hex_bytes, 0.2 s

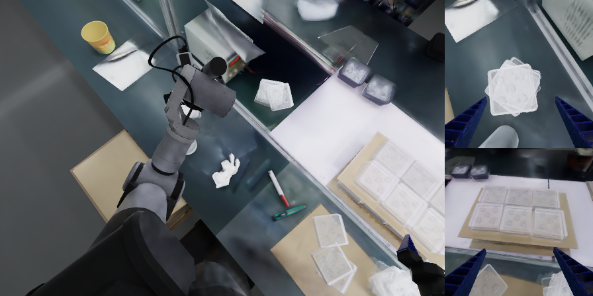R 504 526 -115, 51 59 62, 78 -1 -63, 103. L -116 591 364, -28 80 53, 95 13 30, 103. Camera 751, 0 96 28, 100 0 0

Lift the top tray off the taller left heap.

8008008008008008000008217A883D8647E97A1000
